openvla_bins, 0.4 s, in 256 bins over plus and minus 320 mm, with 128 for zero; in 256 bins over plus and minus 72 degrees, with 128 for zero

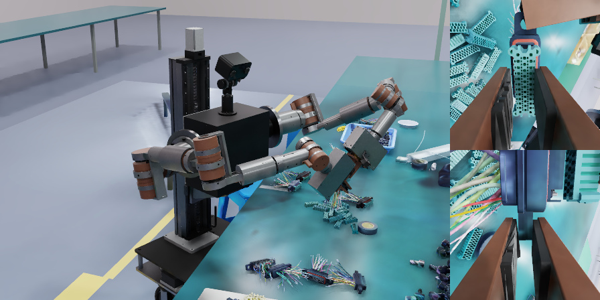R 394 124 1762, 57 48 67, 62 -78 3, 8. L 412 77 1812, -60 80 -3, -67 -52 -52, 13. Base. Camera 861, 0 -94 -34

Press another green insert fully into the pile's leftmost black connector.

127 131 128 127 127 129 0 125 134 128 127 127 128 0 128 128 128
